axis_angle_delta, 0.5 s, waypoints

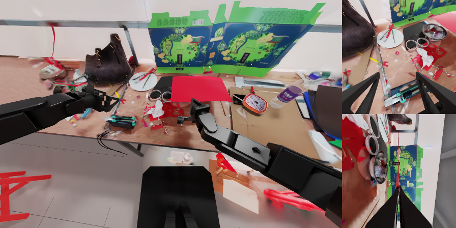R 530 -69 150, 96 25 -9, 9 2 100, 1. L 538 317 175, 68 -35 -64, -46 -89 -1, 79. Base. Camera 216 28 566, 50 2 -86, 0 -100 -2

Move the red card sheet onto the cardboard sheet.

right position: -8.2 -10.6 0.0; rotation: 0.22 0.16 -0.96 2.4; gripper: 0.0
left position: 0.6 -0.9 -1.1; rotation: 0.47 0.70 0.54 3.8; gripper: 7.5
base: 0.0 0.0 0.0
